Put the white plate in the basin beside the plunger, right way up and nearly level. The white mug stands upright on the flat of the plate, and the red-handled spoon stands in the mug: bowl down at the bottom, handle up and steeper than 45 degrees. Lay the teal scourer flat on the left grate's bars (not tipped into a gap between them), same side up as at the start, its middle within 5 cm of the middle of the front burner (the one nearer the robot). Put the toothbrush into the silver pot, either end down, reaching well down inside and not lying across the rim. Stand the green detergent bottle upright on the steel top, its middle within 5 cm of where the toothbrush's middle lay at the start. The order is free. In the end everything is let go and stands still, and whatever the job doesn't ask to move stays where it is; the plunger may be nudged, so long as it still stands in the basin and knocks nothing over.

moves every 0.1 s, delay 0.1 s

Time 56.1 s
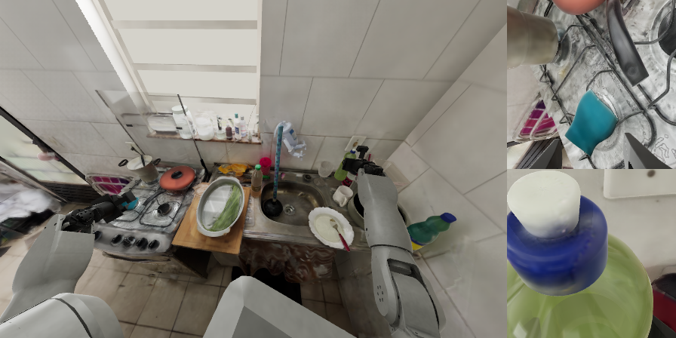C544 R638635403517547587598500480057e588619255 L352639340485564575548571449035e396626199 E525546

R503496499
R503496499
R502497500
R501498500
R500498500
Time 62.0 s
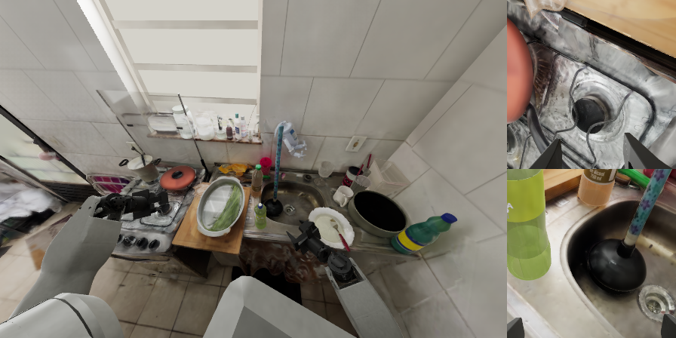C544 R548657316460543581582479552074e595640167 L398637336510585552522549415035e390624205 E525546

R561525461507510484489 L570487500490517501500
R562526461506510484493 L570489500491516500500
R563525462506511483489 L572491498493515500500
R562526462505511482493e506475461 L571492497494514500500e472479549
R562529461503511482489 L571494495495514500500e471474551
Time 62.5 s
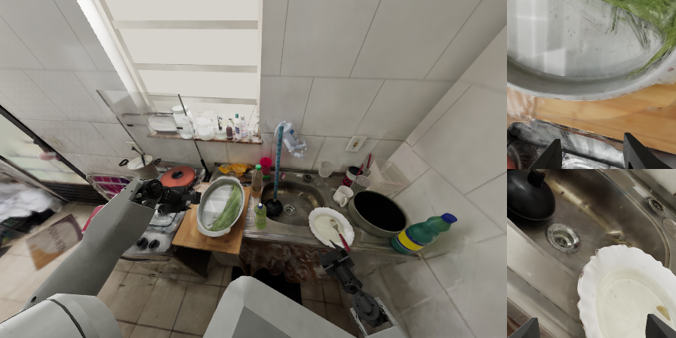C544 R580665300490536593580447529057e602628144 L434635333523592531498533406035e380620223 E525546

R561527462503511482493 L574497492495514500500e474474559
R562527463502511481489 L582501488496514500500e484480563
R564525464502511480493 L585500488498514499500e494487567
R562524466502511481490 L582499489501513499500e505495566
R559523467502511482494 L579500490502512499500e517504563
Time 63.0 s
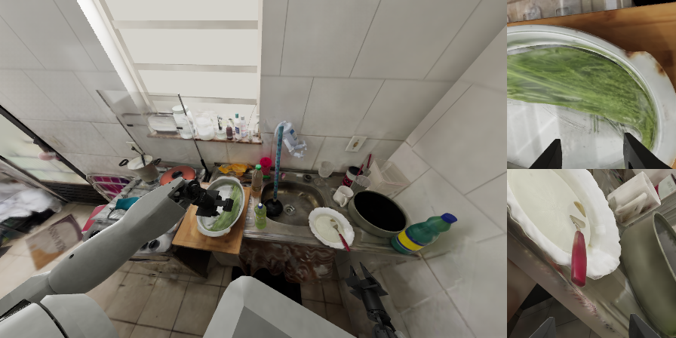C544 R615677282523525594559419507038e603619132 L469638326529594518478525406035e375615247 E525546

R543519475501508486494 L584501489502511499500e530513562
R529514483500506491500 L592503486502512498500e543522564
R514506492500503496500 L603505484502514498500e557529567
R504502497 L614506482503516499500e572535570
L625508480503519500500e587538574
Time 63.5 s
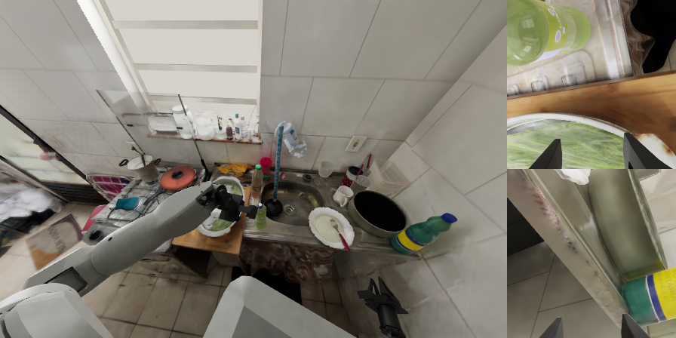C544 R628682274534520592547412501032e603618130 L490640323532593515468526409035e383619262 E525546

L637510477504522501500e602539578
L649511476507526503500e616537583
L660512474509530505500e630534586
L670513473512535508500e644528590
L679514472514539510500e657521593
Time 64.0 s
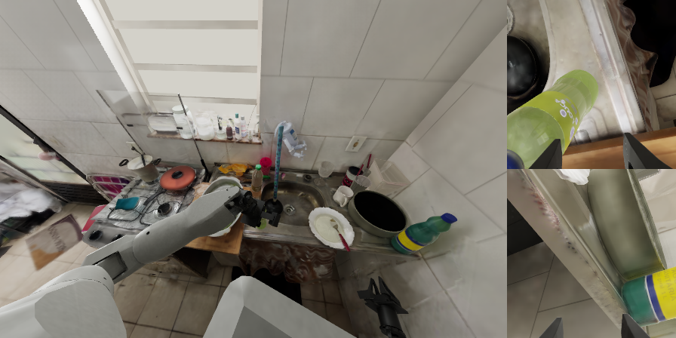C544 R628682274534519592547412501032e603618130 L510644319534593512459526413035e397627272 E525546

L688516471517544514500e669511596
L697517471520548517500e681501597
L704518470523552519500e693489597
L712520470526556521500e705478593
R499502500e496500500 L720521469529560524500e716466587
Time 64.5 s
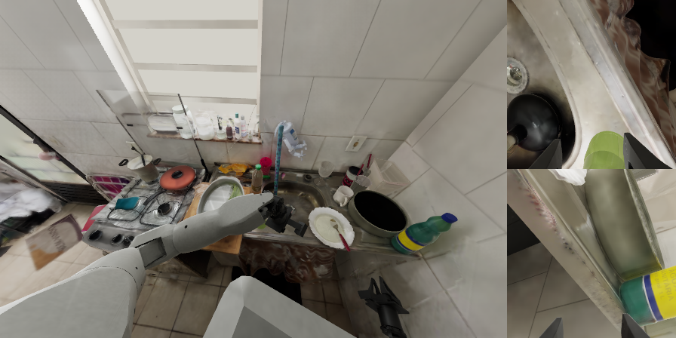C544 R628680274535518592547412500032e603618129 L537650315532594509441527424035e421632286 E525546

R500506499e494497503 L700514471528555523500e699455579
Re494493503 L708511472530558524500e710442571
R499493502 L711513473532560525500e716437560
R501492502 L713518473533562526500e721434548
R501496502 L700521474533558525500e710434537
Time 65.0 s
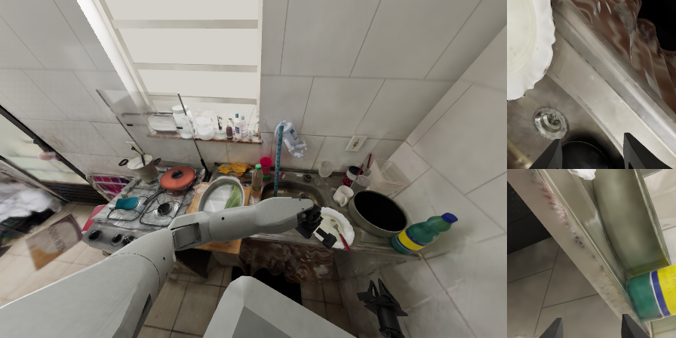C544 R628683273534520592547412502032e602618129 L561653311527596509424527441035e443630297 E525546

Re500501499 L686520476531555523500e697437526
Re501503498 L660516481529547520500e671445518
R499504499 L633513485525540517500e644453512
R500503499 L608508488522533514500e618458507
L584503490518526511500e592465504
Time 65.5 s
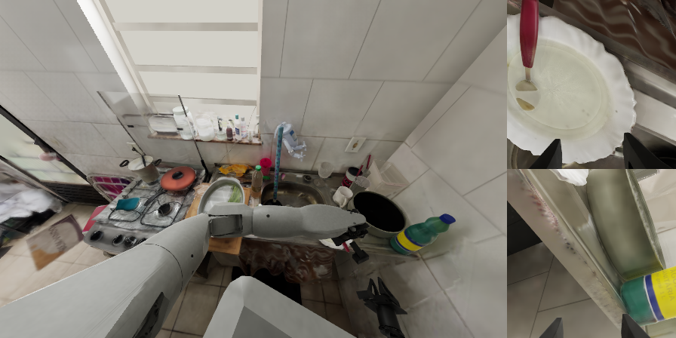C545 R628685277534519592547412501032e602620133 L593661310518597516407522472035e475624306 E525546

L562497494514518508500e568473503
L540494498509511504500e543482502
L519493500504504501500
L503497503
L496503504
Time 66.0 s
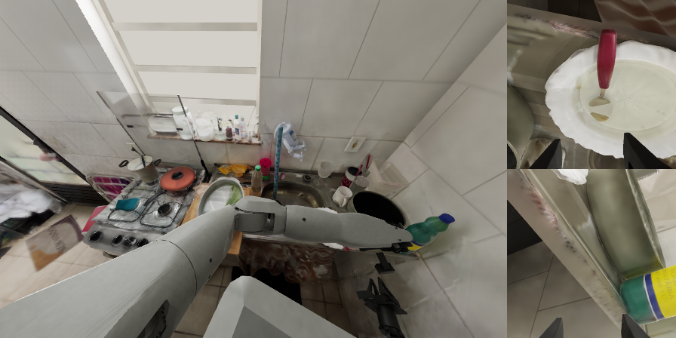C545 R628685277534519592547412501032e602620133 L612660306516595527402518495035e496615307 E525546

L497502503
L498502502
L499502502
L499501501
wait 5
L501511503
L501522505
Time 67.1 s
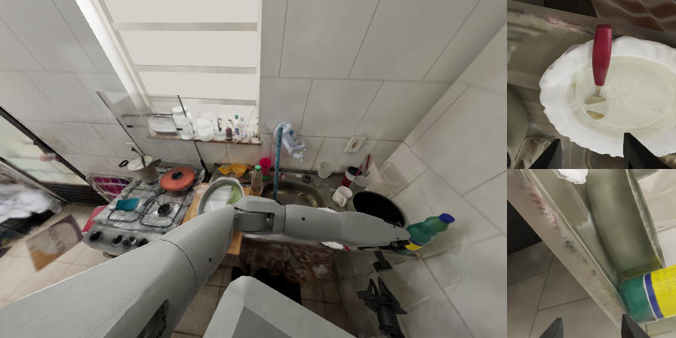C545 R628685277534519592547412501032e602620133 L612661308515595527402517494035e496616307 E525546

L501539508500502500500
L500550507500503501500
L499546506e500508492
L500537504
L503523501499501500500
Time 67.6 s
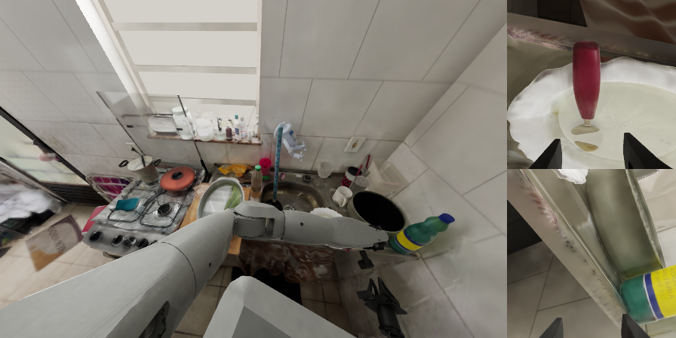C545 R628685277534519592547412501032e602620133 L610680313514595528401516495035e495619304 E525546

L505515500
L504515500
L503516499
L502516499
L502515498
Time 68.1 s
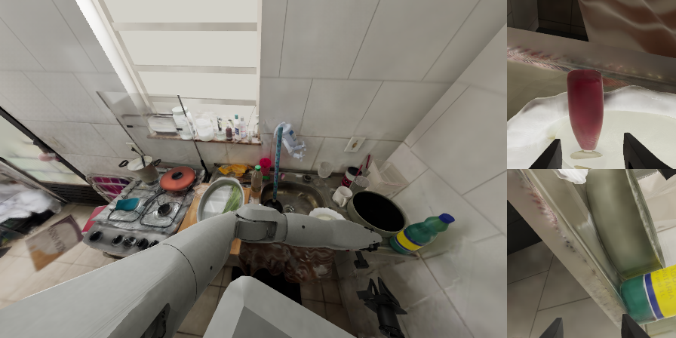C545 R628685277534519592547412501032e602620133 L612688315515595527402517496035e496620301 E525546

L502509497500501499465
L502504496500501499465
L501502498500501500479
L501502498499500500482
L501502498499500500482
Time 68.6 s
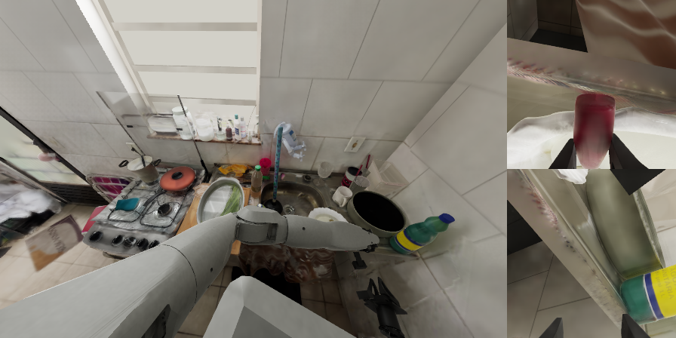C545 R628685277534519592547412501032e602620133 L612690315515595527402517496019e496621301 E525546

L502501497500501500482
L501492498
L501484498
L501469500
L501458502
L501461506
L501470508
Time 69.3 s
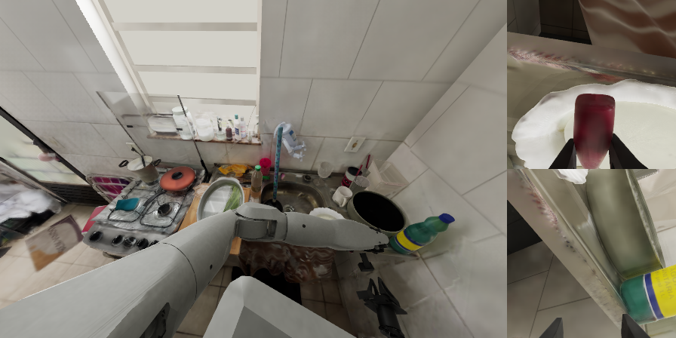C545 R628685277534519592547412501032e602620133 L613679311516595526401517498019e496619303 E525546

L500487503
L499498502
L498503501
L498502501
L498502501
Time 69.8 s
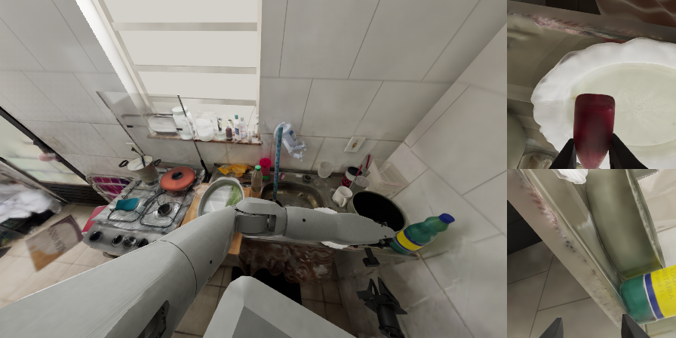C545 R628685277534519592547412501032e602620133 L613672313517595527402518498019e496616306 E525546

L498502501
L499502501
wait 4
L492499499499499496490
L485497498497498493490
L473498498496497489490
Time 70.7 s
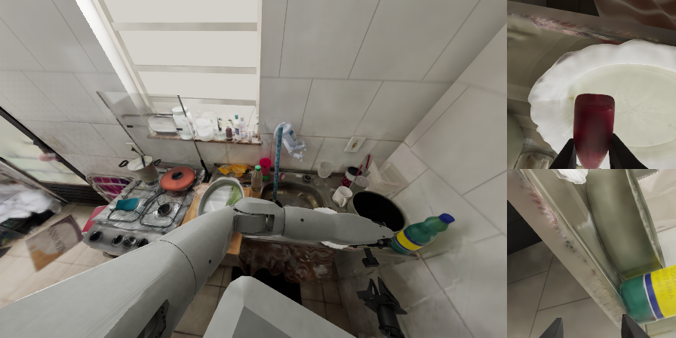C545 R628685277534519592547412501032e602620133 L612672312519595526402520497019e493617306 E525546

L471498501496496488490
L465499501495496487490
L470498499496497488490
R492501507498498498500 L467497497495496487490
R492501507498498498500 L469497497496496487490
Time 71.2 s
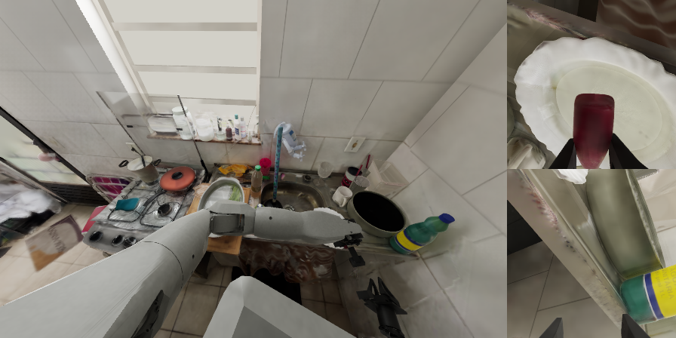C545 R628685277534520592546411502032e603620133 L598669312540589521410543488019e467625307 E525546

R486501510497497497500 L465496496495496485490
R491498509498498497500 L465498497495496487490
R472497523494494492500 L460499497494495486490
R476499518495495493500 L467498497495495488490
R464495529494493491500 L464497496494494487490
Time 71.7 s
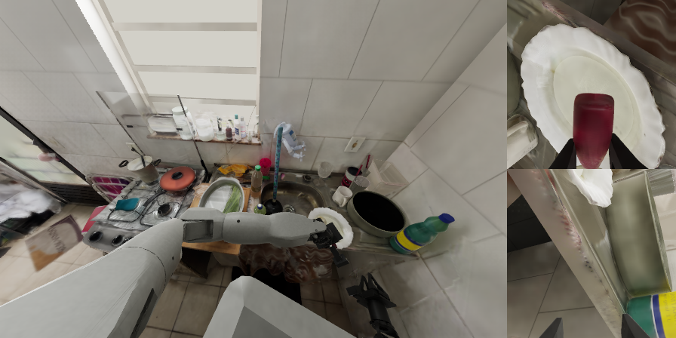C545 R616686283528526592537408514032e604622136 L583664310561577517426564477019e442629302 E525546

R481494521496496493500 L467498496494495489490
R464499526493492489500 L464497497493494487490
R479496518496494491500 L467499497494495489490
R463502522493491490500 L465498497493494488490
R479496519497495491500 L467499495493495489490
